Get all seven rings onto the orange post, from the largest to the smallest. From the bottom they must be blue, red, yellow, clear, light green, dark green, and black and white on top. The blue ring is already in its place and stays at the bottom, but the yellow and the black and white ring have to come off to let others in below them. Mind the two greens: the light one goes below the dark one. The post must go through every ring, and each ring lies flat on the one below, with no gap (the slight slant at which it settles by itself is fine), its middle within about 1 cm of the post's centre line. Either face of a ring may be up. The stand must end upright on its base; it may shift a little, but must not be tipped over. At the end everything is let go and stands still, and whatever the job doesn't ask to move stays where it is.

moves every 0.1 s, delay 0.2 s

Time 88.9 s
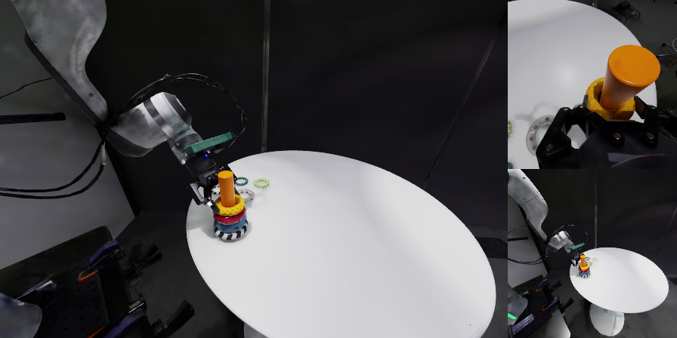C528 R482586351557571459442499419079e408449310

R499498498
R499498498
R499498498
R499498498
R499499498
hold
R499500499500500500514
R500500500500500500509
R500500500500500500509
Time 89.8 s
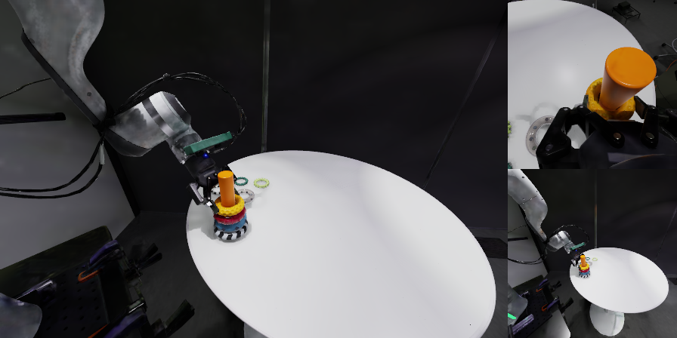C528 R481585350557571459442500419079e407449309

hold
hold
hold
hold
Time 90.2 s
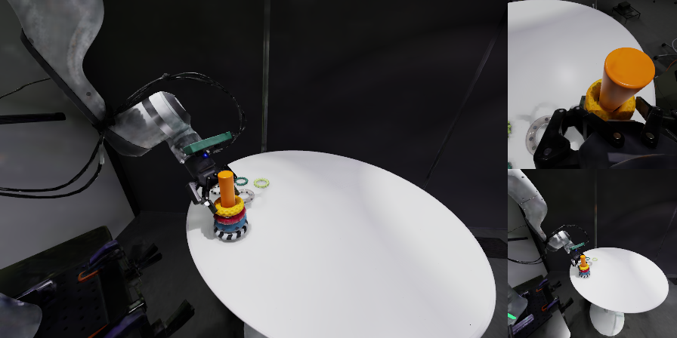C528 R481585350557571459442500419088e407448309

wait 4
R489499508
R478498516
R467499531
R459500541
R467509558
R480520570
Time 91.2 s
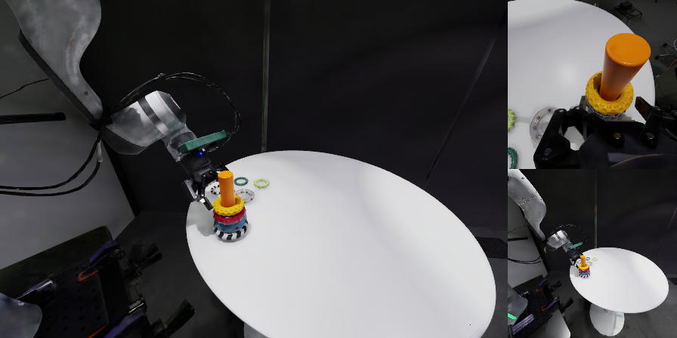C528 R476585355558571460443500418088e406449311

R499532577500503501500
R512543579499504502500
R522546570499505502500
R527545562498505503500
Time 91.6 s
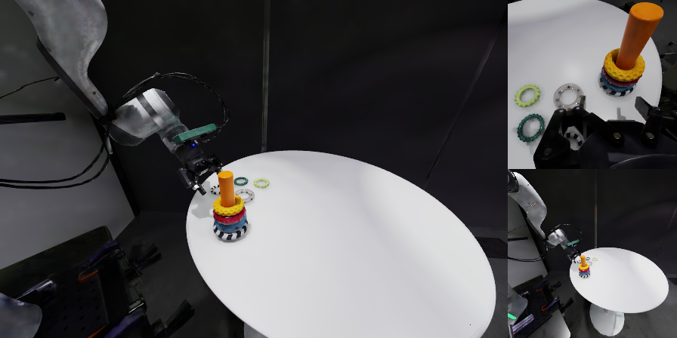C528 R469585373561570462445502416088e406453319

R524537547498505503500
R521530537498503503500
R513521524498502503500
R507514514497502503500
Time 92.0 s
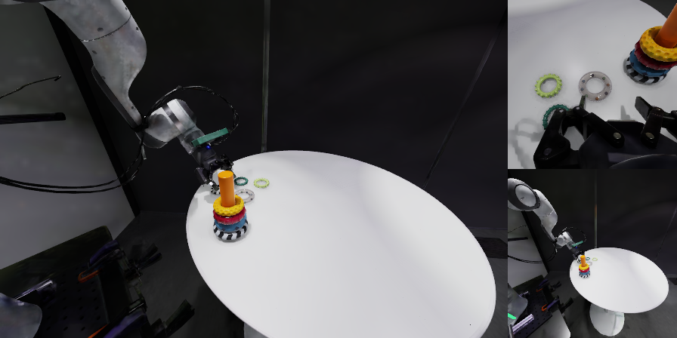C528 R476594390560570461443503418088e413465331

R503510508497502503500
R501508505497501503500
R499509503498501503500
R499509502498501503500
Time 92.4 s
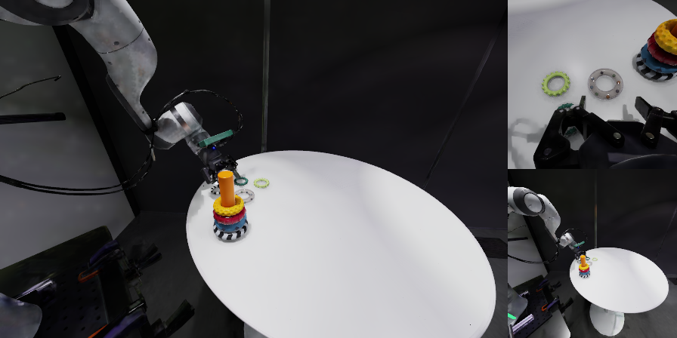C528 R478597394560570461443503418088e416469334

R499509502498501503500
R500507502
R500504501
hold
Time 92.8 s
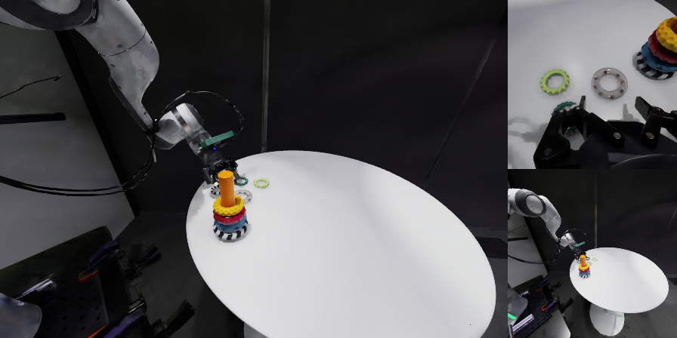C528 R478598394558571459442501418088e416471335

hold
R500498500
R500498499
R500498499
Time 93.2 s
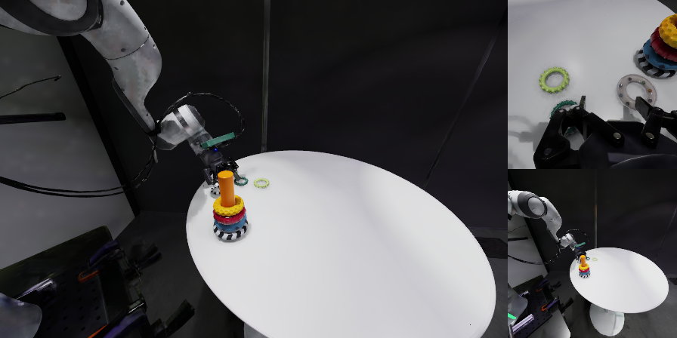C528 R478599395557571459442500419088e417472336

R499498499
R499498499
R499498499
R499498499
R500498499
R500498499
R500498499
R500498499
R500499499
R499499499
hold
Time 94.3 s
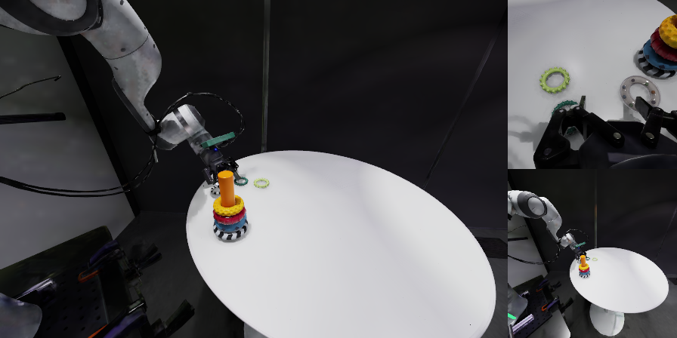C528 R478599395557571459442500419088e417472336

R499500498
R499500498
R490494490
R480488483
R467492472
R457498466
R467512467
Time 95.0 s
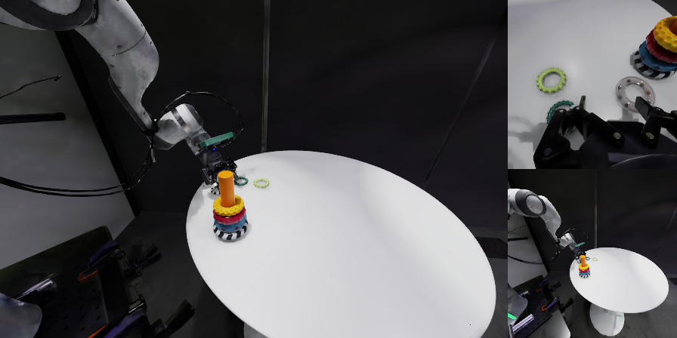C528 R476598392557571458442498419088e415470335

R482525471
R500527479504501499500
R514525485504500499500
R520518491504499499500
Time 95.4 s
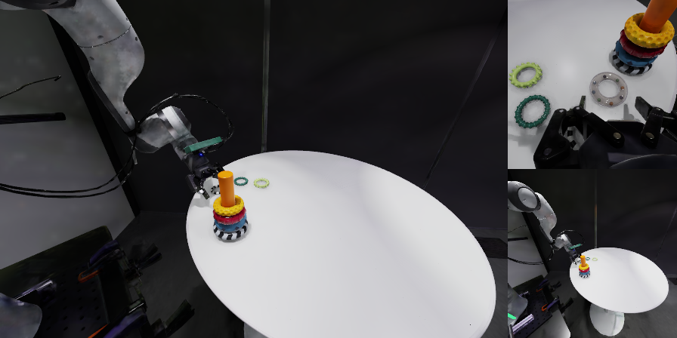C528 R467600382557570456441496419088e412465332

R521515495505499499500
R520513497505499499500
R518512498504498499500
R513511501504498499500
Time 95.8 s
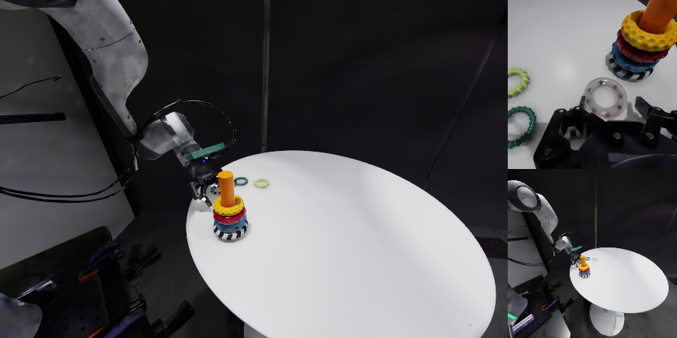C528 R471603376556570455440497420088e414465331

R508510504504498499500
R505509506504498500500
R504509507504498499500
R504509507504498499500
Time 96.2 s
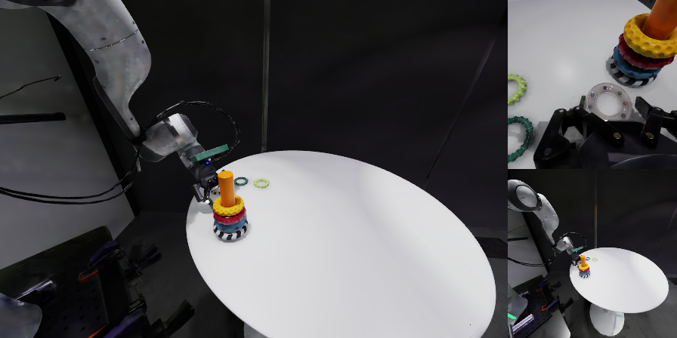C528 R474604374556570455440497420088e415465331

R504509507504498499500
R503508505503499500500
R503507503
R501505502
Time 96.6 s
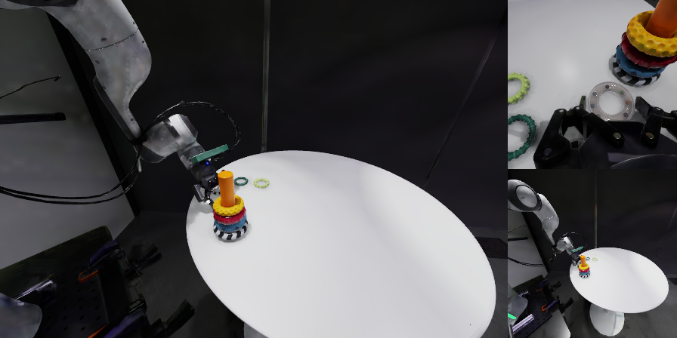C528 R474604376557570458441499419088e415466331

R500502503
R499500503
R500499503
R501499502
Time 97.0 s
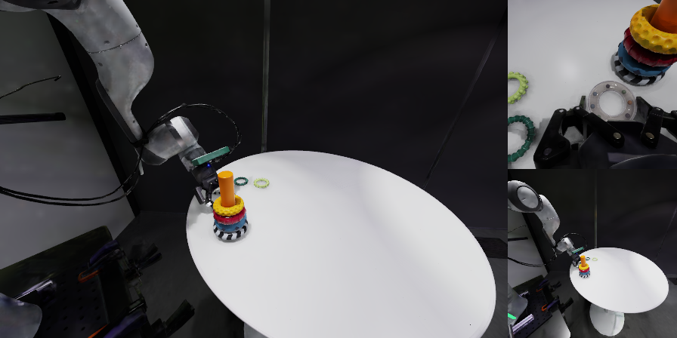C528 R475606375557571459441500419088e416466331

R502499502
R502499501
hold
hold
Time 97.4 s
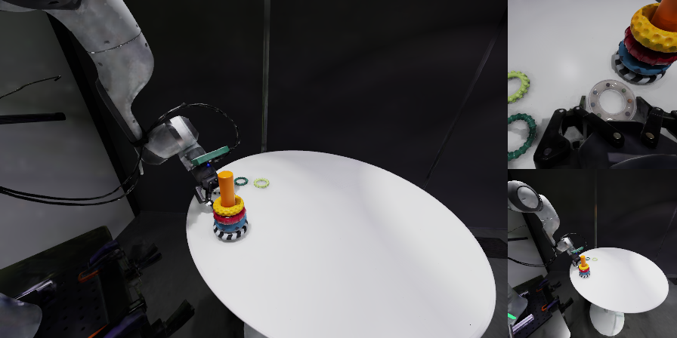C528 R475606376557571459441500419088e416466331

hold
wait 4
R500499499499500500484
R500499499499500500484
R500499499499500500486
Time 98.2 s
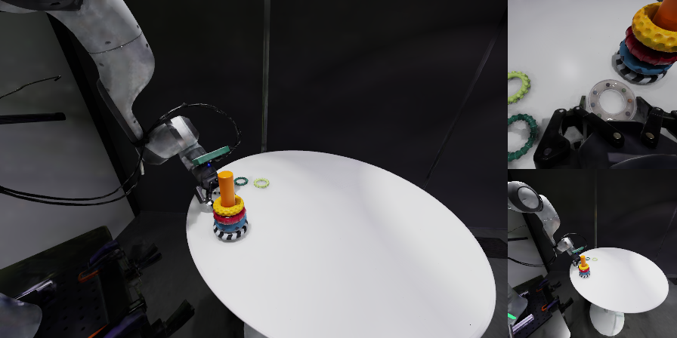C528 R475606376557571459441500419087e417466331

R499500499500500500489
R499500499500500500489
R499499500500500500489
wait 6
R500483499
R500468499
R497441497
R493420493
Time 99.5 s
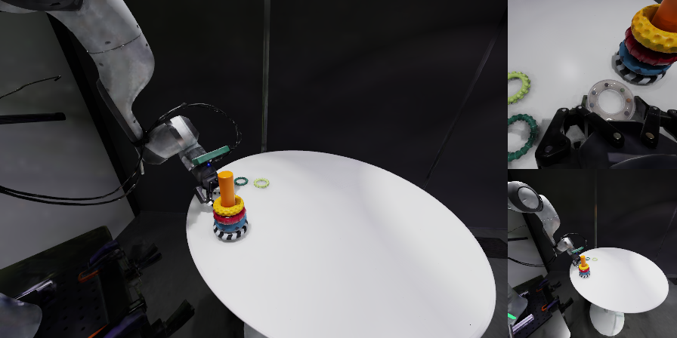C528 R475605377557571458441500419083e416465330

R487406486
R483400479
R480400474
R479403472
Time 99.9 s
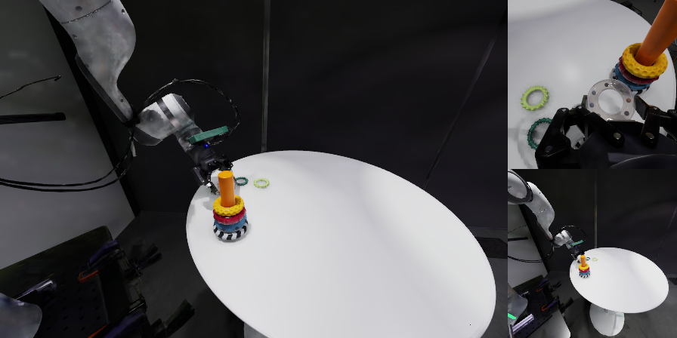C528 R475585378558570458441500419083e410457323

R496413470
R514422469
R523457456
R525490445
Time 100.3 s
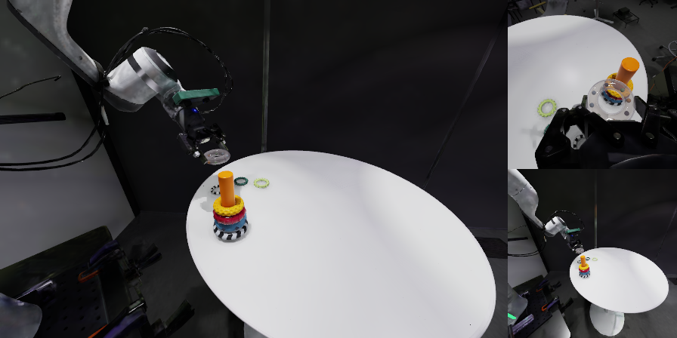C528 R473556374559569458441500419083e398445308

R518515443
R513526448502499502490
R508522461502497501490
R506515471503497500490
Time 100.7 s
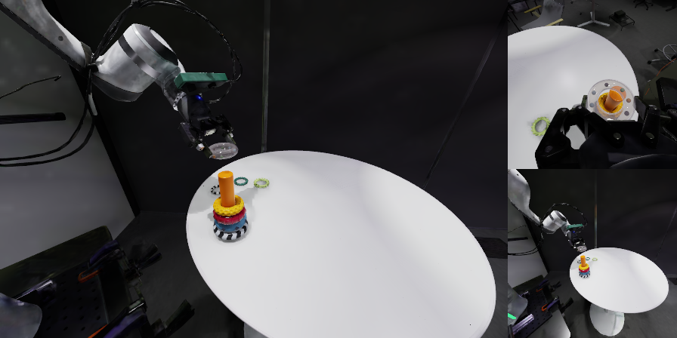C528 R480550360556570456439499420083e394442299

R503506484503497499490
R501500492504497499490
R500498497504498499490
R501497499504498499490
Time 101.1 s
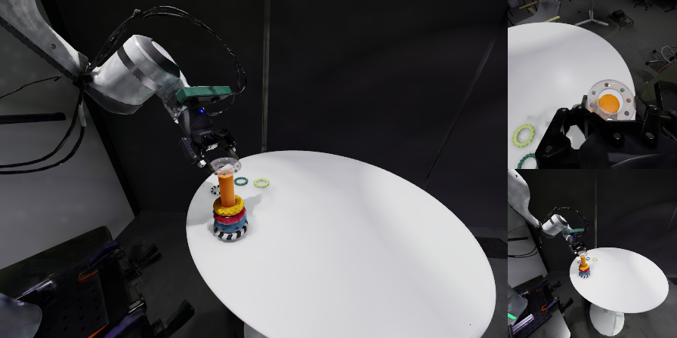C528 R482556351556570455440496420083e393442297

R501498499504498499490
R501498499504498499490
R501498498503499499490
R501498498
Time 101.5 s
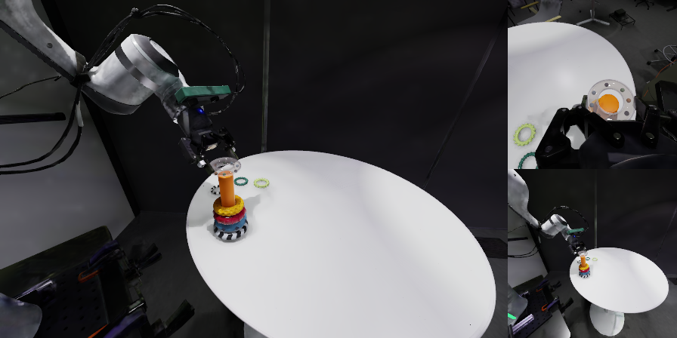C528 R482556351556570457441498419083e393441296

hold
hold
hold
hold
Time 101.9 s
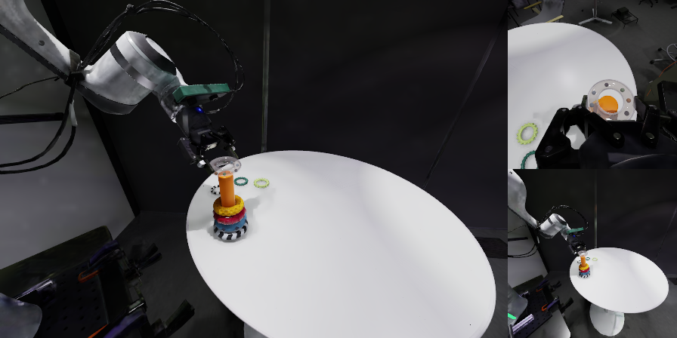C528 R482555350557571459442500419083e391441294

hold
hold
hold
hold
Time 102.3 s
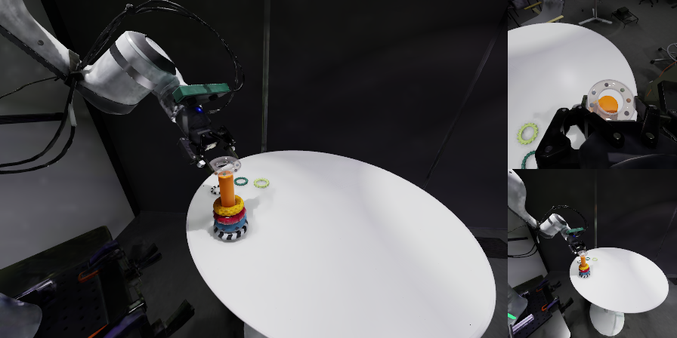C528 R482555350557571459442500419083e391441294

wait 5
R500507501
R499511502
R499516502
R499518502
R499522502
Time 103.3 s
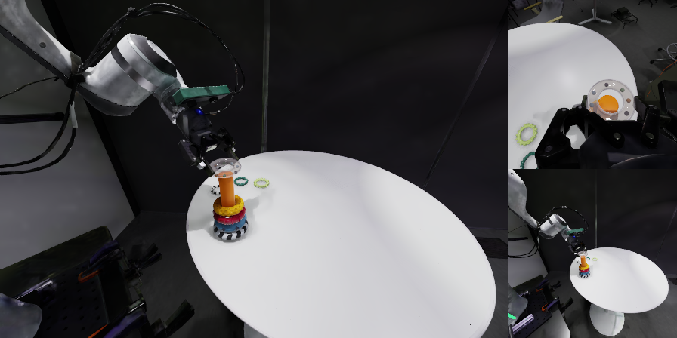C528 R482556350557571459441500419083e392441295

R499525501
R499534500
R499542499
R500544498
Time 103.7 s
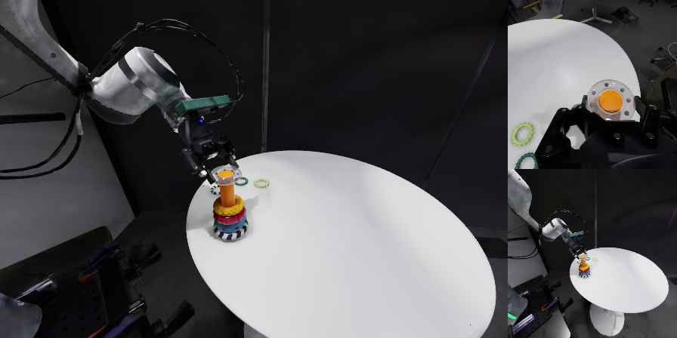C528 R482563351557571458441500419083e396442298

R500543498
R501535499
R501527500
R502515501
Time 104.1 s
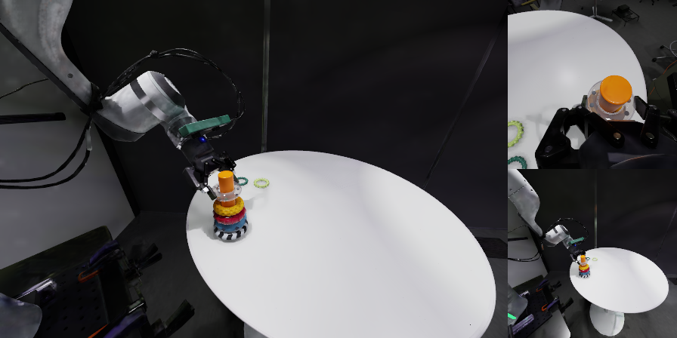C528 R481575350557571458442500419083e401445304

R503506503
R504501503
R504499503
R503499502
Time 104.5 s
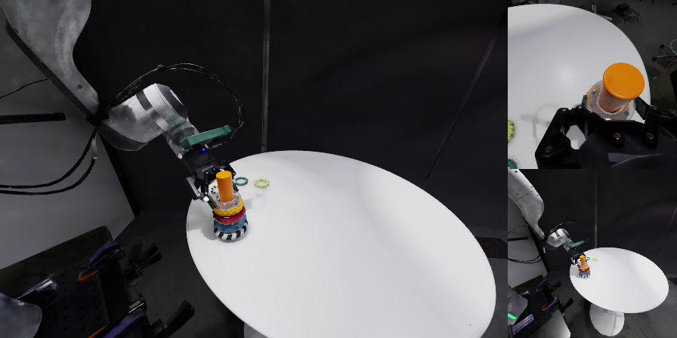C528 R481581350557571458442499419083e404447307

R503499502
R503500502
R502500501
hold
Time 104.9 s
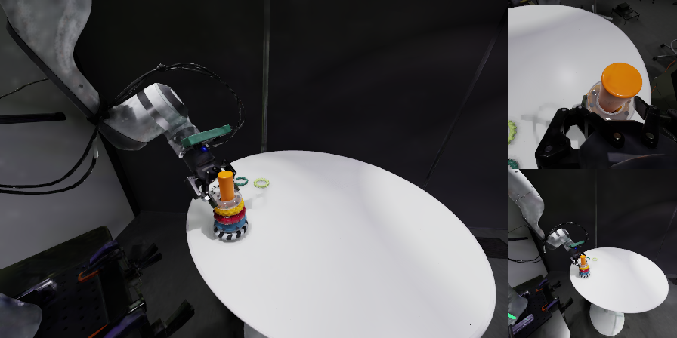C528 R482580350557571459441500419083e404447307

hold
hold
hold
R500500500500499500514
R500500500500499500505
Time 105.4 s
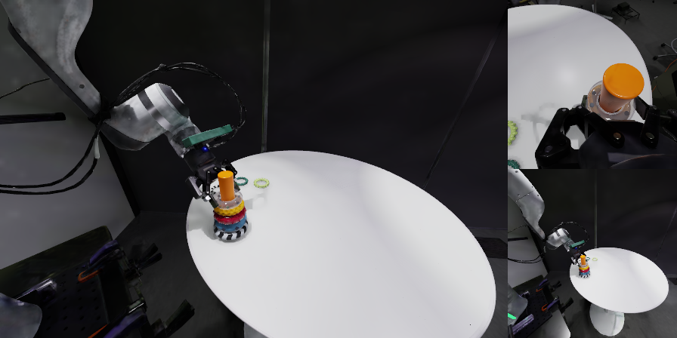C528 R482580350557571459441500419083e405447307

R500500500500500500505
hold
hold
hold
